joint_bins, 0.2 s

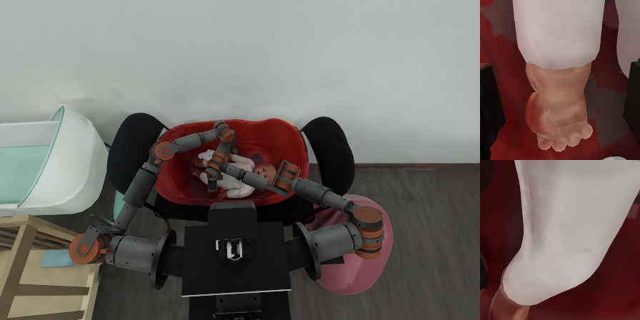R joints -38 113 42 -54 13 90 154, 407 111 75, 31 9 -95, -95 0 -31, 72. L joints -12 105 -147 42 50 67 58, 548 7 86, 1 -14 -99, -88 46 -8, 51. Camera -140 -8 1303, 47 -3 -88, -6 -100 0

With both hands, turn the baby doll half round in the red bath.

127 128 129 132 127 124 127 255 130 129 129 126 129 127 129 176
